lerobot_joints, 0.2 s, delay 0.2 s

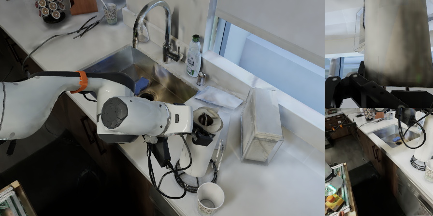R joints 25 0 -39 -125 36 176 -38, 669 -219 293, 77 -17 -62, 22 98 0, 88. Camera 259 -501 932, 42 50 -76, 76 -65 0
{"j1.pos": 24.6, "j2.pos": 0.5, "j3.pos": -39.5, "j4.pos": -124.7, "j5.pos": 36.1, "j6.pos": 175.9, "j7.pos": -37.8, "grip.pos": 100}

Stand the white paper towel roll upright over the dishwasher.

{"j1.pos": 24.5, "j2.pos": 1.7, "j3.pos": -39.5, "j4.pos": -123.7, "j5.pos": 36.7, "j6.pos": 176.1, "j7.pos": -37.9, "grip.pos": 100}
